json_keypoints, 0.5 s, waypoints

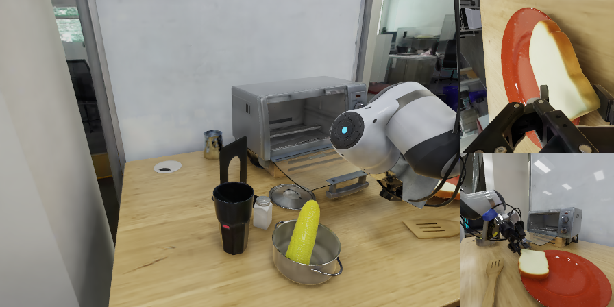R 421 -208 52, -24 -80 -56, 17 53 -83, 51. Camera 308 528 407, 66 -63 -41, -70 -72 -3
{"arm": {"points": [449.7, -112.8, 118.5, 415.4, -227.3, 81.3, 427.2, -189.5, 22.2]}}

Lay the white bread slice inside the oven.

{"arm": {"points": [446.0, -117.2, 111.6, 412.4, -231.1, 72.1, 424.3, -192.3, 14.0]}}
